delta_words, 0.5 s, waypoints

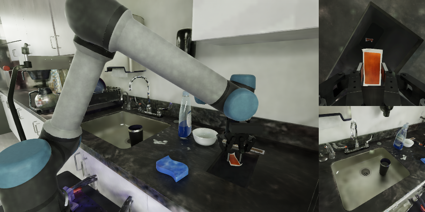R 273 346 520, -1 100 0, -99 0 12, 32. Camera 382, -1 27 96, 100 2 0

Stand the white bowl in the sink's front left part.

R down 14 near 6 tipaway 0 open 23
